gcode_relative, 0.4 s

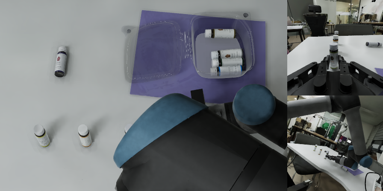R 573 -21 43, -8 97 -23, 100 9 0, 22. Camera 150 -34 1007, 48 0 -88, 1 -100 0

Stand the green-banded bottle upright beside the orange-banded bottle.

G91 G1 X-0.3 Y0.5 Z0.0 A0.0 B0.0 C0.0 S0.0
